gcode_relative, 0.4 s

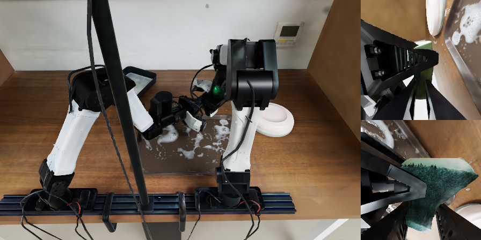R 324 -227 102, 6 14 -99, 76 -65 -4, 44. L 349 -187 120, 58 -81 -7, 7 13 -99, 17. Camera -318 -102 693, 71 -1 -71, -1 -100 0

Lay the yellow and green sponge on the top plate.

T1 G91 G1 X-0.1 Y0.3 Z0.0 A-0.1 B0.0 C-0.1 S0.0
T2 G91 G1 X0.1 Y0.4 Z0.3 A0.5 B0.1 C-0.4 S0.0
